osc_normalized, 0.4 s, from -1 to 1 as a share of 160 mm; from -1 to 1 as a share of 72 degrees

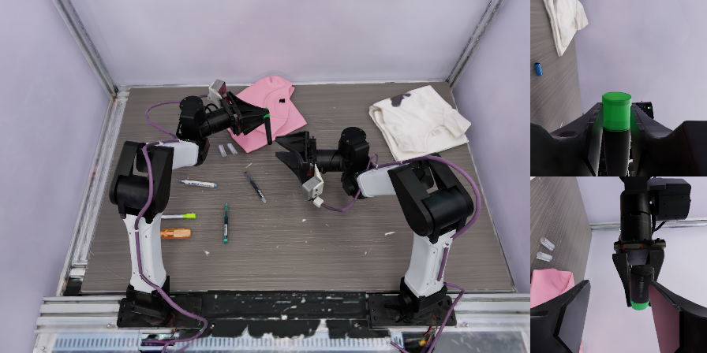R 369 3 174, 4 100 -3, 8 2 100, 58. L 468 45 194, 43 -90 0, 0 0 100, 25. Camera -159 15 966, 49 3 -87, 0 -100 -3

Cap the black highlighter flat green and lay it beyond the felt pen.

[0.018, -0.236, -0.173, -0.051, 0.324, -0.150, -0.32, -0.032, 0.236, -0.150, 0.048, 0.151, 0.164, 1.00]
